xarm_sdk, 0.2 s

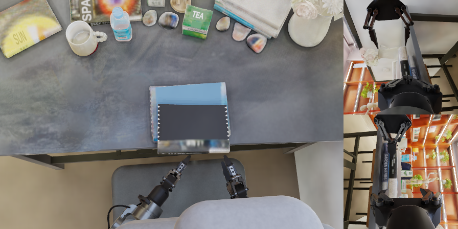R 228 -123 96, 94 31 -11, 11 2 99, 88. L 247 -24 55, 73 -66 -18, -13 12 -98, 0. Camera 117 36 1325, 20 -1 -98, -7 -100 0
right.set_servo_cartesian([228.3, -123.0, 95.6, 96.2, -0.7, 108.3])
right.set_gripper_position(836)
left.set_servo_cartesian([247.3, -23.8, 54.6, -100.2, 0.2, -132.2])
left.set_gripper_position(0)

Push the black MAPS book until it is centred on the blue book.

right.set_servo_cartesian([214.5, -151.2, 96.7, 97.8, 0.1, 102.6])
right.set_gripper_position(846)
left.set_servo_cartesian([264.6, -27.9, 55.2, -100.0, 0.1, -132.5])
